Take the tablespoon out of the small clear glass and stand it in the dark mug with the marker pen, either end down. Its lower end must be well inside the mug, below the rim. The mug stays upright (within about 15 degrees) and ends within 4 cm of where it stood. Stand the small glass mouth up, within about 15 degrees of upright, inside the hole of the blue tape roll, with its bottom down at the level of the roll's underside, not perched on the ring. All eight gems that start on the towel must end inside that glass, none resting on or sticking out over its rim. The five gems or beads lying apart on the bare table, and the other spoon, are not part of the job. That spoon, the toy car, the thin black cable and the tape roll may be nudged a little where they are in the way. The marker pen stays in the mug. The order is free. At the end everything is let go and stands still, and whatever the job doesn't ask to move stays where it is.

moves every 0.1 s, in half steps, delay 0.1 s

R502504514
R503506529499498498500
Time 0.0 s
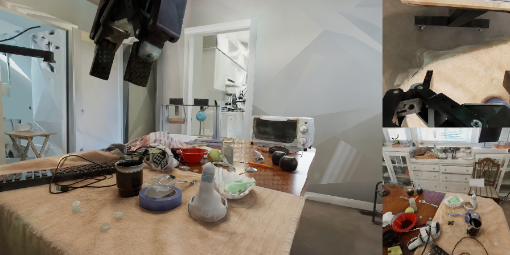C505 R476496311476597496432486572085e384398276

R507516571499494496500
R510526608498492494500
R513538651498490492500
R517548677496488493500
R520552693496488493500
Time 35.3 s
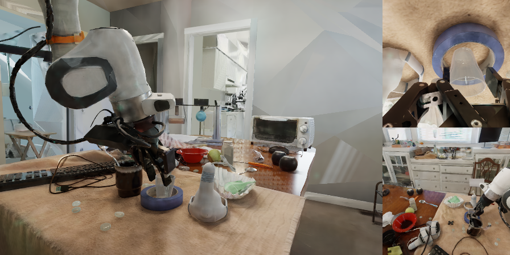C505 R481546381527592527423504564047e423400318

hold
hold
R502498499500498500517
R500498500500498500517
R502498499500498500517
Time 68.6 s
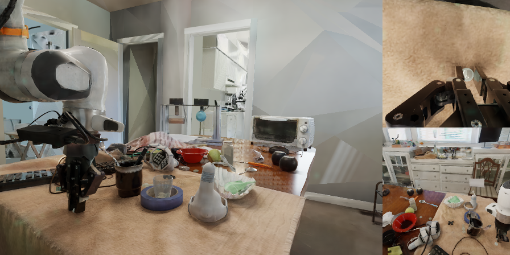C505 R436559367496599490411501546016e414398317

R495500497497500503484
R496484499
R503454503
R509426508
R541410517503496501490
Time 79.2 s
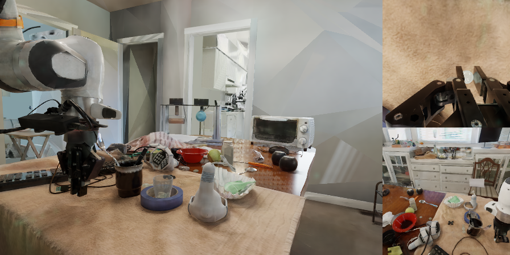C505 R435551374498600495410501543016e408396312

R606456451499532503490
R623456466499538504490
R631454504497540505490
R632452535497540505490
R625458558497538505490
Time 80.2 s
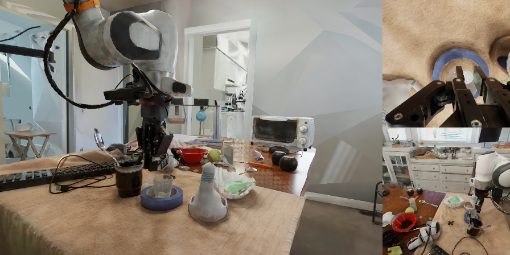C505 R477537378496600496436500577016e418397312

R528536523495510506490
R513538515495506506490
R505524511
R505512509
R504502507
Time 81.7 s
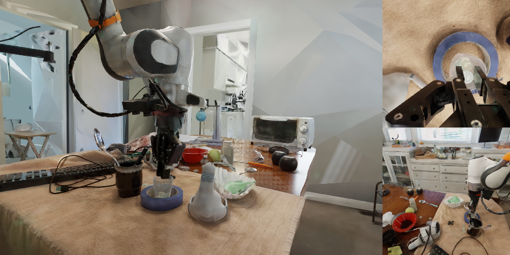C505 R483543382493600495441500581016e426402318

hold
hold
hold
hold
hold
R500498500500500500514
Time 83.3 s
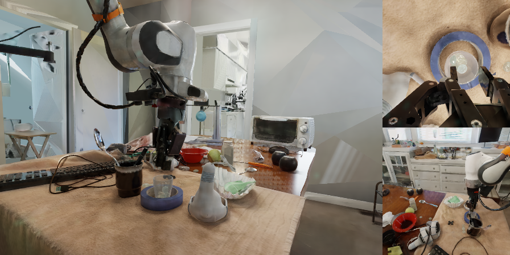C505 R482537385488599491447501585030e426402319

R469516583493550531500
R472546586492552534500
R476566585490554536500
R479572575492548534500
R483568568494542529500
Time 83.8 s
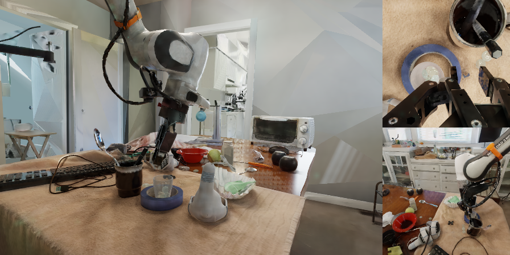C505 R476539396469595492475500597030e432407326

R489552554496530522500
R490534543499522517500
R493516531502514512500
R493504523502510508500
R493498519504506507500
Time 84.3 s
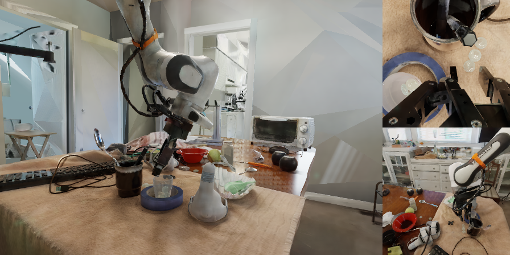C505 R475548402459591493490503599030e440415333

R492496515504506505500
R491498513504504505500
R491500513504504505500
R492500509504504505500
R497502505
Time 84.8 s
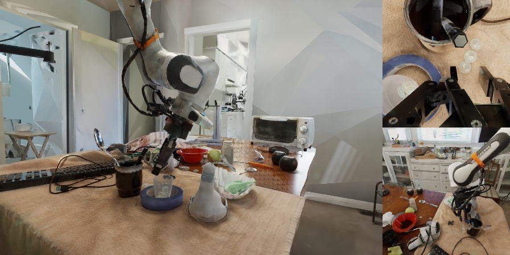C505 R475548404458590495492502600030e440415333

hold
hold
hold
hold
hold
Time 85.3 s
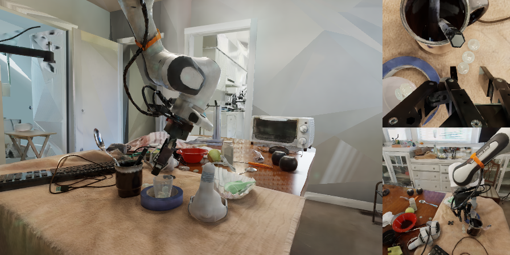C505 R475548404456590496494501600030e441416333

hold
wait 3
R494510500501498497500
R489522499
R480538498
R474552498501500496500
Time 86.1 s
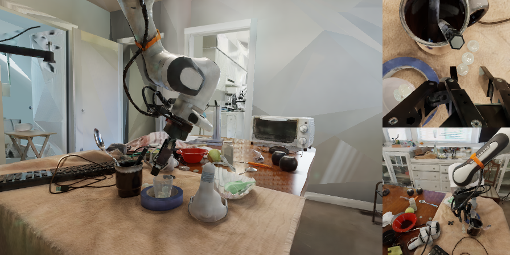C505 R474549404456590496493501600030e441416333

R476552497502500493500
R480544498502500493500
R489532497502500493500
R496524499
R497520499
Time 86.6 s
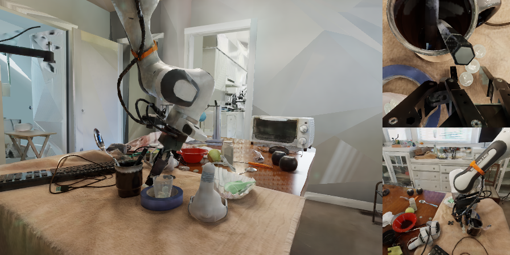C505 R470556404456590496492501600030e443418335

R498520501
R497516499
R497512499
R498510501
R498508501
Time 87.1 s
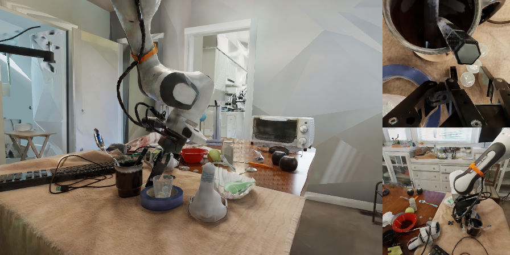C505 R470558404456590496492501600030e443419336

R500506500
R497506499
R497506499501500496470
R497506499501500496470
R499506496499500498472
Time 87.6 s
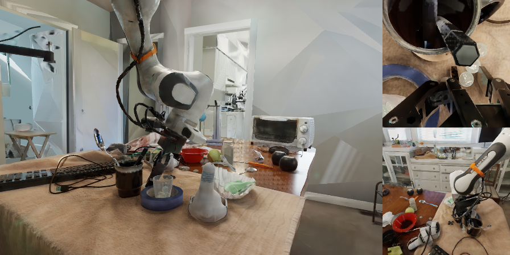C505 R470558405457590497492500600019e443419336

R499506490497500499481
R500506487497500499483
R500506487497500499483
R505492488497500499483
R511480488
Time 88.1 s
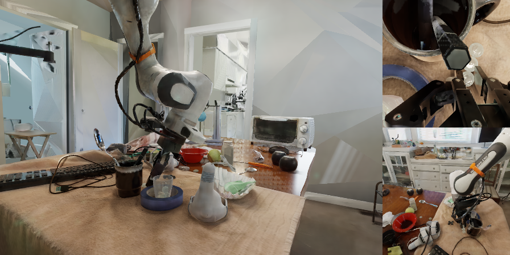C505 R470558405458591497492499600017e442418335

R522448485
R533418484
R533400465498498494490
R532392446499496490490
R530398415499494484490
R528404387498492480490
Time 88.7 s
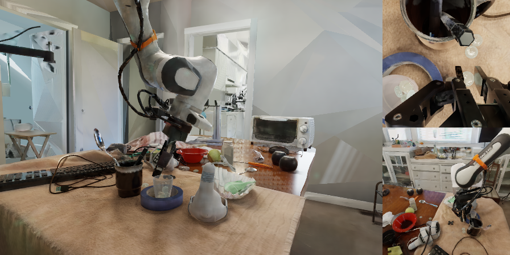C505 R476548402462592499493499600017e439413331

R522424382498492480490
R519442392499494482490
R512476417500494485490
R508504439498496488490
R507520460498496492490
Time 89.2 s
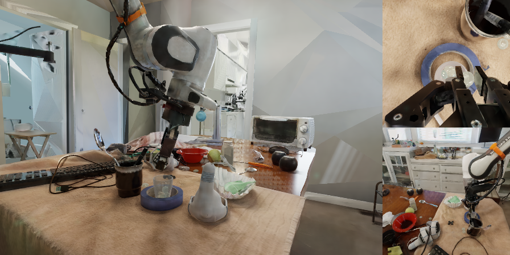C505 R480539386471596498491499600017e430404321

R505524475498496494490
R509512487
R512504492
R513498496
R514494498
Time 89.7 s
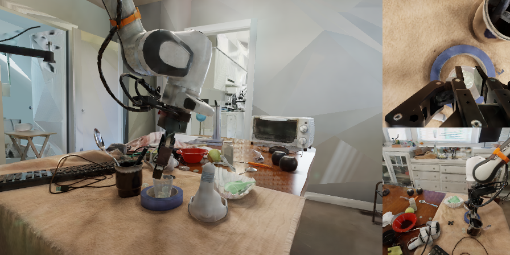C505 R479543382474596498490499600017e429403320

R514494498
R514494498
R512494498
R511494501
R506494505
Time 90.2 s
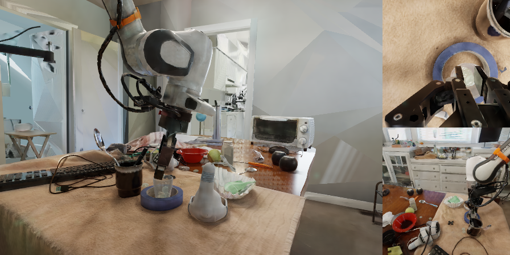C505 R480543381475597497489500599017e429403320

R501496504
R497498503
hold
hold
hold
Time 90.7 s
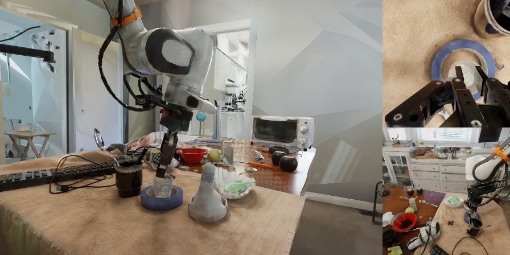C505 R481543382475597497489500599017e430403320

hold
hold
hold
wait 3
R500500500500500500514
R500500500500500500512
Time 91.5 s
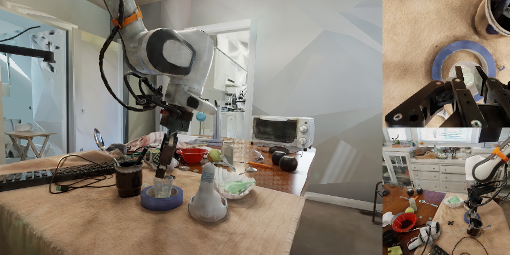C505 R481543382474597497489500599017e430403320

R500500500500500500512
R500500500500500500505
R501486502
R501472502
R499460517499500504500
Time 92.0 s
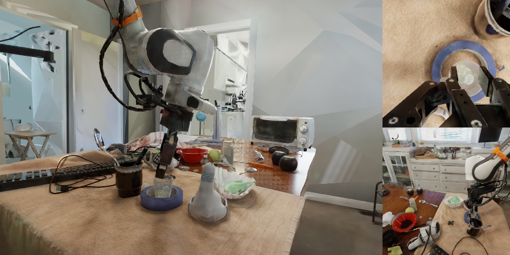C505 R481542382474596497488500599029e430403320

R498452528498500507500
R489464558498498513500
R480480586496496522500
R465518605496494528500
R455554619496494535500
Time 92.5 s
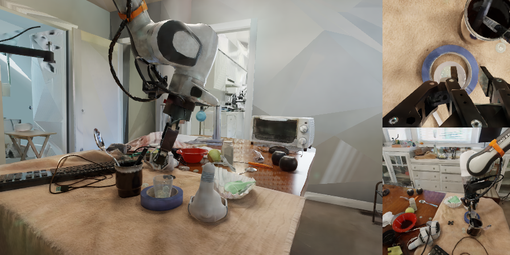C505 R479535389467594494486502599029e432405322

R453578606496496535500
R455584591497496530500
R468568566499498523500
R477546549499500517500
R487520533501502510500
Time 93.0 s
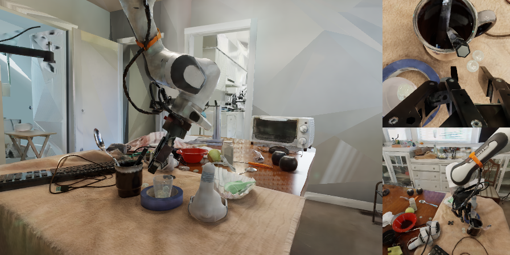C505 R471547404452587489481502598029e442417334

R493504523502502506500
R493494519
R492492515
R490496514
R489498512
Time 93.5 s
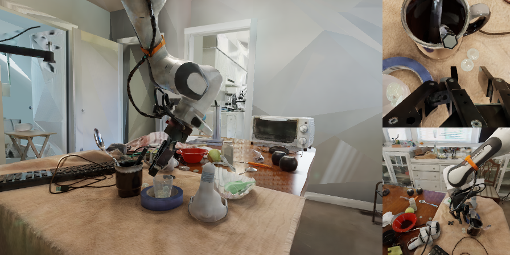C505 R471549406450586488481502598029e445421336

R490500507
R495500504
hold
hold
hold
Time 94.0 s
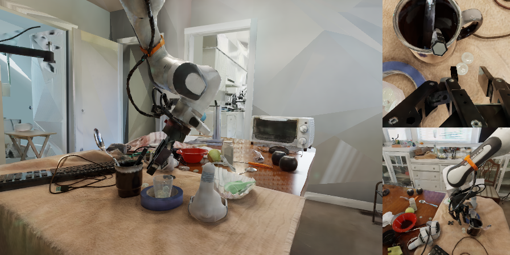C505 R470549407449585489482501598029e444421337

hold
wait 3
R491510499
R486522496502498499500
R475536495
R469548493
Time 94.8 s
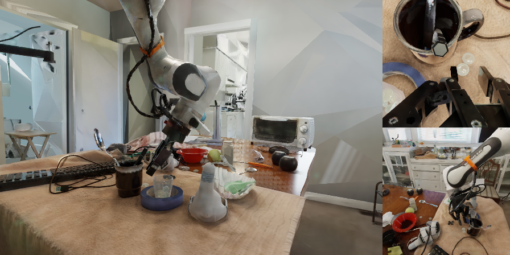C505 R469550407448585489482502598029e444421337

R473548494
R480542496
R489532499
R496524501505500496500
R501520502505500496500
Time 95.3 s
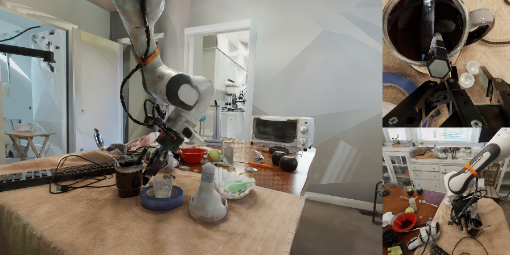C505 R465557406448585488482503598029e445422339

R501520502
R500516500
R500514500
R500510500
R500508500
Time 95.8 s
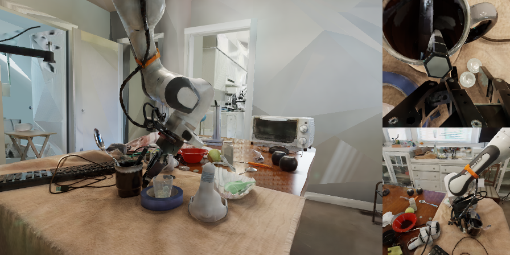C505 R465558406449585489482502598029e445423339

R500508500
R500508500
R500506500504498499471
R500506500504500499471
R499506498502500499474
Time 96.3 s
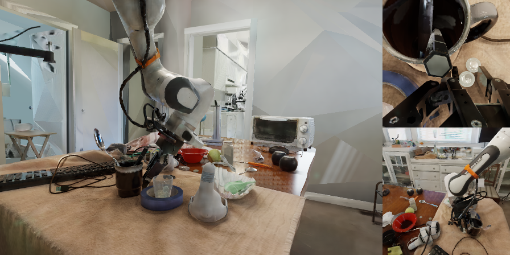C505 R465558406449585489481501598023e445423339

R497508499502500499481
R497508499502500499481
R497508499502500499481
R504496501
R509486501
R523458501502498499490
R538432501501496497490
R548416485502488493490
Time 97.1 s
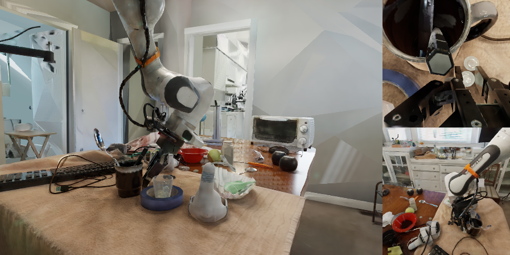C505 R466557407450586490481500598019e444422338

R553408467503480491490
R557408434505466482490
R558408409505454475490
R545420388504450474490
R534428379506450473490
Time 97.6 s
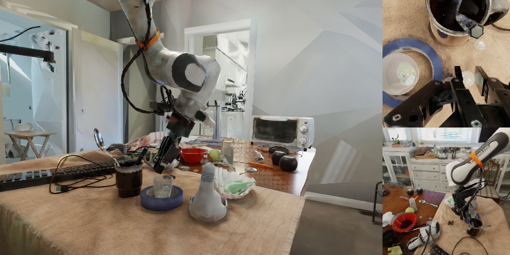C505 R478544400462592488462497593019e440414332

R520448387505458475490
R510462396506464477490
R502488418503474482490
R499508435502480487490
R501518456500486492490
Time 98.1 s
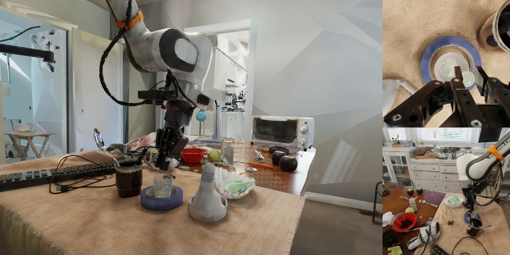C505 R481540386475596486445498583019e432406323

R503520470498490494490
R507510481496494495490
R511500488496496495490
R512494492
R512492492
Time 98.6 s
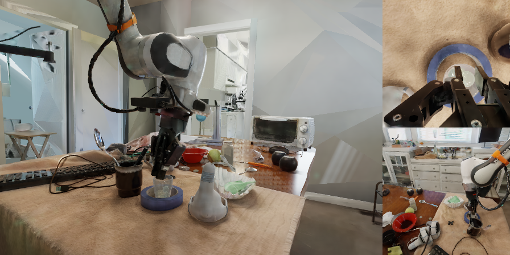C505 R479544382477596486442498581019e431405322

R512492492
R512492492
R511492495
R507492496
R504492499
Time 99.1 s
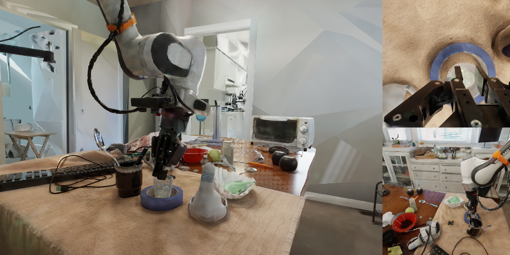C505 R480544381479597485440500580019e431405322

R503492501
R501492502
R498494501
R496496499
R496498499
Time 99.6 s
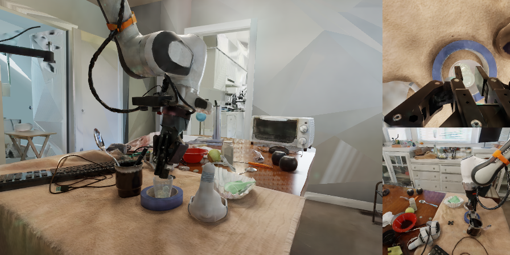C505 R481543381480597485441501581019e431405322

R496500499
hold
hold
hold
hold
R500500500501500502514
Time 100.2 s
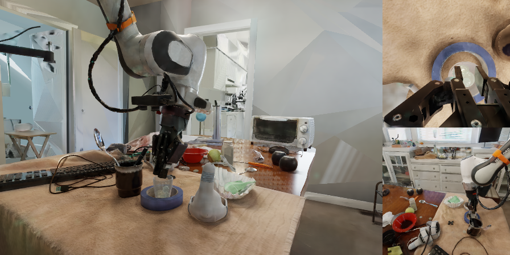C505 R481543381479597484441501581019e431404322

R500500500501500502512
R501500502500500500512
R501502502500500500505
R501490504
R501478504
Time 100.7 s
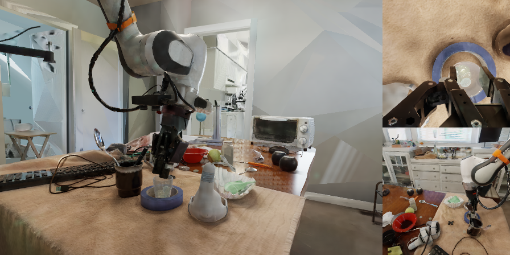C505 R481543381479596484441501581031e431404322

R503468518501496502500
R506464532499492503500
R503476564497484505500
R502492589494478508500
R484518610491470511500
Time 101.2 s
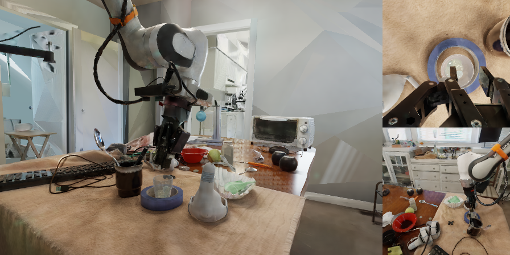C505 R481536386479596482438501578031e431405323

R468544621488464514500
R444566611488464514500
R429576595488464514500
R429572568489468512500
R435562547490474509500
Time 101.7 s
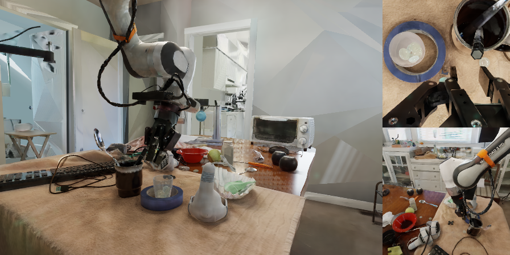C505 R471541404477593471424501565031e436413335

R455544531494482508500
R470532520495486506500
R486520510499492503500
R496514508499494503500
R499512504
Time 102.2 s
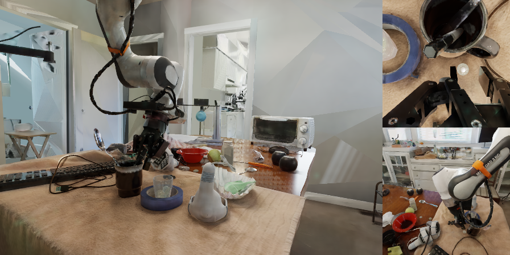C505 R462547409476591466418500558031e437418341

R499512504
R499514504
R499516504
R499514504
R499512504
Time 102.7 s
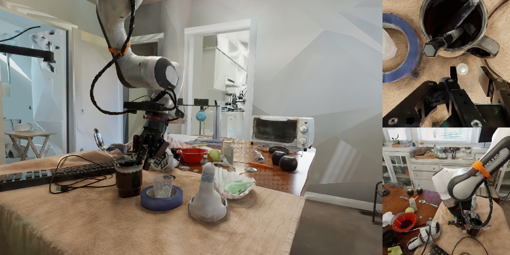C505 R462547409476591466418500557031e437418341

R503506501
hold
hold
hold
hold
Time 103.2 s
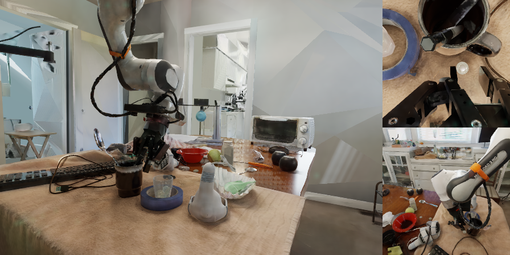C505 R463549410476591465417500556031e437420342

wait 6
R494510494
R490520488
R486536481
R483550478
R486552483
R490548488
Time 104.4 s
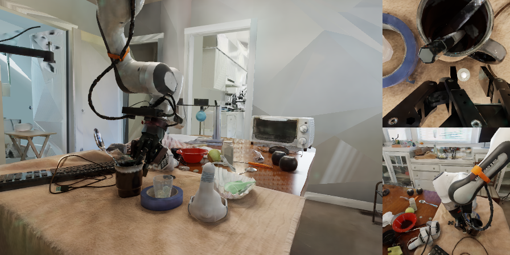C505 R461552407475590464417500556031e437420342

R497538497
R498532501
R501528504
R501528504
R501524504
